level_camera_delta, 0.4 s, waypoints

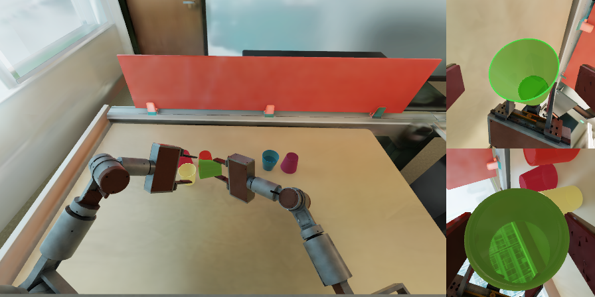R -19 641 496, -71 33 62, 6 91 -41, 61. L -118 618 473, 65 62 43, 20 -70 69, 84. Base. Camera 812, 0 73 68, 100 0 0

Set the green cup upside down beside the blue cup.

R545513541515487452459 L482525507528527550500 B500500500
